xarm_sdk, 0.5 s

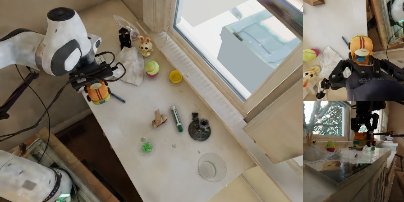R 393 98 107, 2 -1 -100, -90 43 -2, 66. Camera 203 -356 811, 35 29 -89, 65 -76 1
arm.set_servo_cartesian([392.9, 97.9, 106.8, -178.7, -0.3, -115.3])
arm.set_gripper_position(635)

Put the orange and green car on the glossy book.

arm.set_servo_cartesian([428.9, 187.4, 123.0, -180.3, 0.2, -116.5])
arm.set_gripper_position(250)
